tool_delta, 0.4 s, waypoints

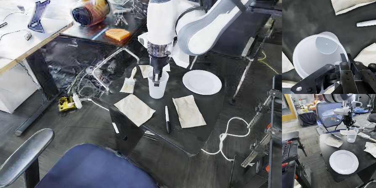R 65 492 571, 2 99 10, -17 11 -98, 6. Camera 599, 0 70 72, 100 0 0

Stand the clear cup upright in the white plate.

R550469459500500500494
